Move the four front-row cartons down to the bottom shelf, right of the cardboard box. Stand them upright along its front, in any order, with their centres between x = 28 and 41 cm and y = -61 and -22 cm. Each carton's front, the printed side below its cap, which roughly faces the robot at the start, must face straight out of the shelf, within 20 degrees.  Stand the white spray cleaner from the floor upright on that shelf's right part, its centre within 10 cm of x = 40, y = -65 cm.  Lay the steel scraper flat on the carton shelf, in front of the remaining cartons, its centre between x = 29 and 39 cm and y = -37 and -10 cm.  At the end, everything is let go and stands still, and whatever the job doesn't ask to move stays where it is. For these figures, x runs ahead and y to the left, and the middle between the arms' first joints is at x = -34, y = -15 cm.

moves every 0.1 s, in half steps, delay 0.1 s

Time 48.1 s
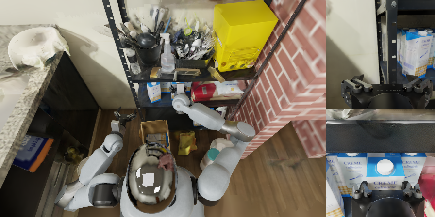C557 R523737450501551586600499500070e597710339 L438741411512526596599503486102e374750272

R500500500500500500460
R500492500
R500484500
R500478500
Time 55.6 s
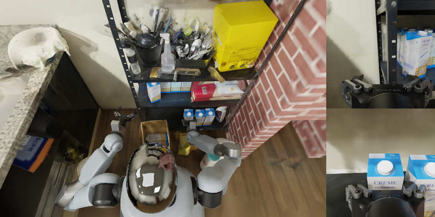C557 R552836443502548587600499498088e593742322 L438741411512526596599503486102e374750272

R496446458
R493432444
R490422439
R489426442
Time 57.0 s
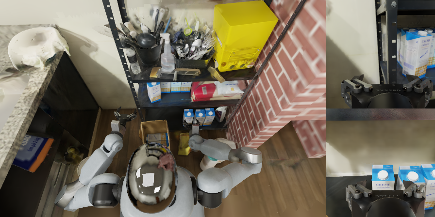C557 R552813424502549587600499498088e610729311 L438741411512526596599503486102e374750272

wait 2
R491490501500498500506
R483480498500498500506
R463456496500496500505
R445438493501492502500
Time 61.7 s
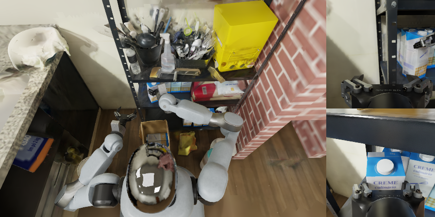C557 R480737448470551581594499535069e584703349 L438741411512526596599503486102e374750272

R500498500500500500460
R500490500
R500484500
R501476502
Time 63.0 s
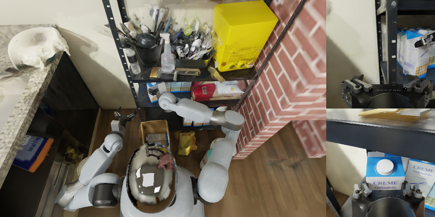C557 R481736448471553580593498536068e584699350 L438741411512526596599503486102e374750272

R499488503
R499494503
hold
hold
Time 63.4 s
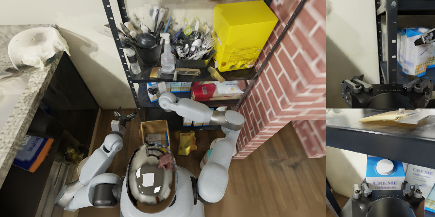C557 R481734448470552580593499535068e584699350 L438741411512526596599503486102e374750272

hold
R505496488
R510496478500502500490
R517492453500506500490
R520490435500506500490
R510494441500502500490
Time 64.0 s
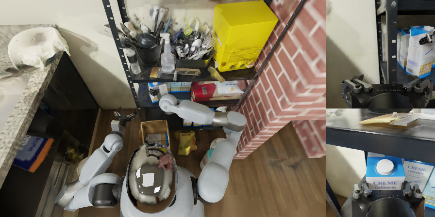C557 R484732443473551582595498532068e587699348 L438741411512526596599503486102e374750272

R511496440498502501490
R520496435497506499490e521492485
R522494434499506498490e521492485
R522498434500504500490
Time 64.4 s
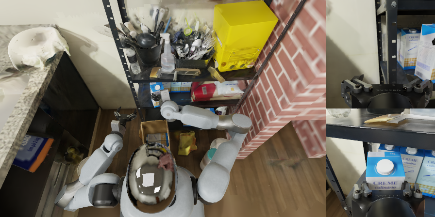C557 R488730431477551583596499528068e591698345 L438741411512526596599503486102e374750272

R527508431499506498490
R530510436499506498490
R533526449497504499490
R543546459497504499490
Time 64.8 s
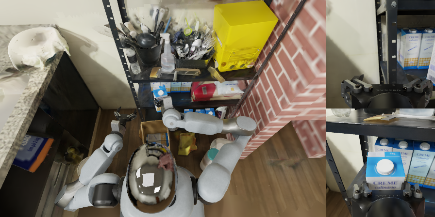C557 R494729418480550584597500523068e597698341 L438741411512526596599503486102e374750272

R549552469498506497490
R548562479498504497490e532506467
R544566488496502498490e532508467
R544568493495504496490
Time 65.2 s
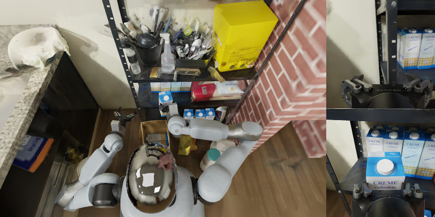C557 R503737414483550585598500520068e603700335 L438741411512526596599503486102e374750272

R546568496
R544572495497502499490
R545572494
R545574494496504498490
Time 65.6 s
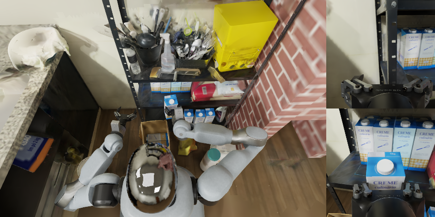C557 R511747415485550585598500517067e608703329 L438741411512526596599503486102e374750272

R545574494496504498490
R543574494496504498490
R538578494496504498490
R534580494496504498490
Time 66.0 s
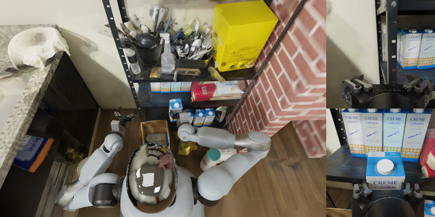C557 R520759415488550586599499514067e612706323 L438741411512526596599503486102e374750272

R530580492496504498490
R525582492
R518586492
R517584490495500499490
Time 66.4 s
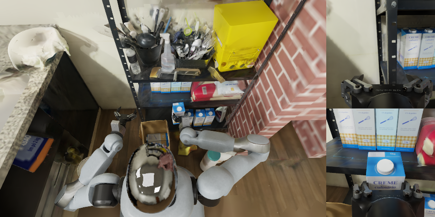C557 R525772416490549586599499512067e613710321 L438741411512526596599503486102e374750272

R513586490494500497490
R504586491e488542495
R499584491e486542496
R500584496
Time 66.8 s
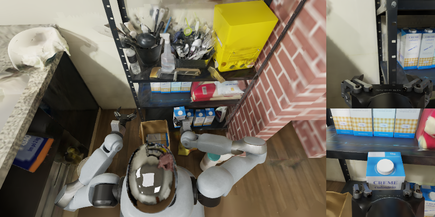C557 R527786416490550586599498512067e611715320 L438741411512526596599503486102e374750272

R499582503
R499580503
R501582509497502499490
R501580518
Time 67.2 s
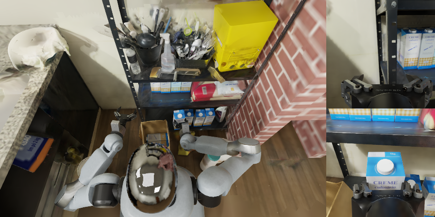C557 R527800418491550586599499512067e607722322 L438741411512526596599503486102e374750272

R500574521499502498490
R502570527499504498490
R500568535499504498490
R500562535499504498490
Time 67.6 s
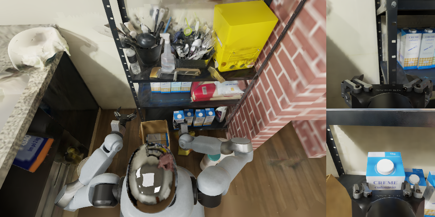C557 R527812425493549587600499509068e601728325 L438741411512526596599503486102e374750272

R502560538500506500490
R502562543e457542509
R503560540499504498490e456540507
R505560536499506498490
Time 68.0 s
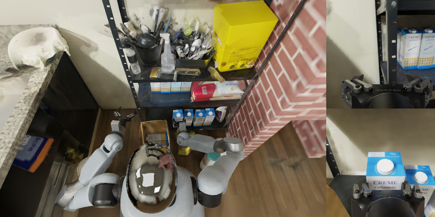C557 R527822435495548587600499507068e592735328 L438741411512526596599503486102e374750272

R503562537499506498490
R501556525
R501548513
R503542505
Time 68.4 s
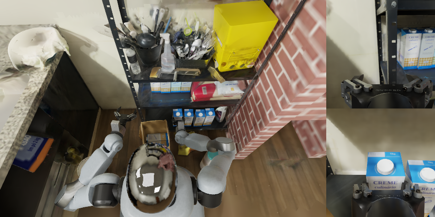C557 R527832442497548588600498504068e584741331 L438741411512526596599503486102e374750272

R504538502
R501524497498500501522
R499514494498500501522
R498510492498500501518
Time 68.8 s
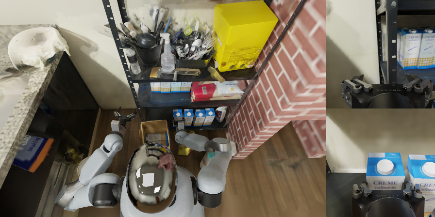C557 R527834445498546589600499503083e581743331 L438741411512526596599503486102e374750272

R499522482495500499505
R500528477495500499500
R500530477495498499500
R501524481495498499500
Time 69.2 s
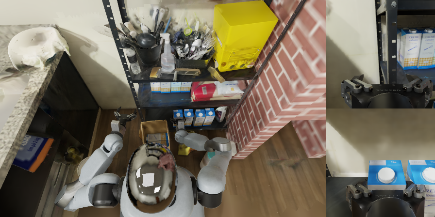C557 R527834445497546589600499504088e581743331 L438741411512526596599503486102e374750272

R502508483
R502492483
R501468467
R499450454
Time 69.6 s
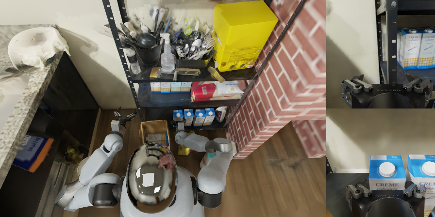C557 R527834441497548588600499503088e583742330 L438741411512526596599503486102e374750272

R495432443
R492424435
R493428440
R492438447
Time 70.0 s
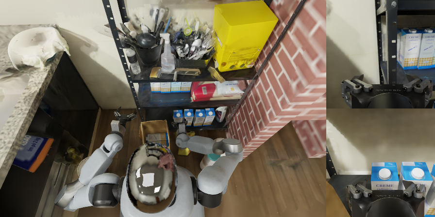C557 R528821430498548588600499503088e593736327 L438741411512526596599503486102e374750272

R494458462e527488479
R495474475e518496483
R500488488
R501496495
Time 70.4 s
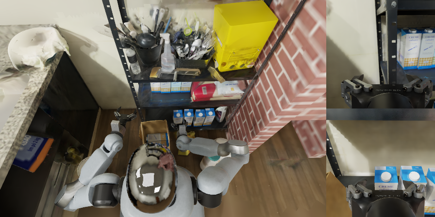C557 R526813424497548588600499504088e599733324 L438741411512526596599503486102e374750272

hold
hold
hold
R508490498499500498477
R514478496499500498477
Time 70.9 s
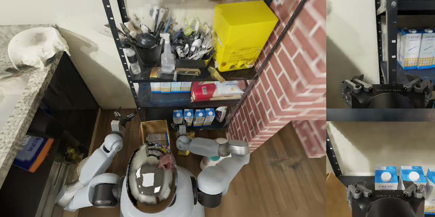C557 R527812423497548587600498504082e601731322 L438741411512526596599503486102e374750272

R526446494500496500483
R537422492501494502495
R548402491501492502500
R547396489501492502500
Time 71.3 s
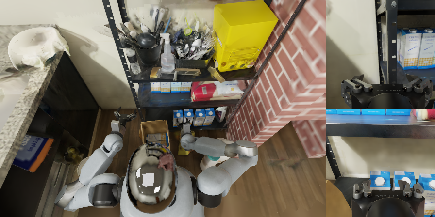C557 R534800421494549587600498508066e609723317 L438741411512526596599503486102e374750272

R550390490503492501500
R547392489503492501500
R551392489501492502500
R551392491501492502500
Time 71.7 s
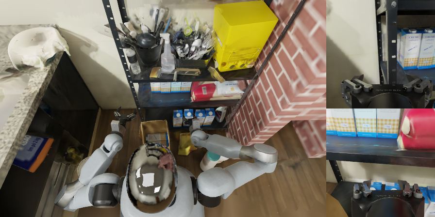C557 R545780418488550586599499514066e620709304 L438741411512526596599503486102e374750272

R554388494504492500500
R553390492505490501500
R556392493505492501500
R560392495505492501500
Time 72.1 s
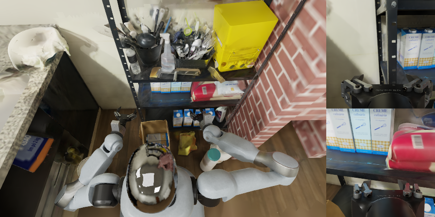C557 R554762416483549586598499520066e627698290 L438741411512526596599503486102e374750272

R555390496505492501500
R562390496504494500500
R558390496505492501500
R561390497505492501500
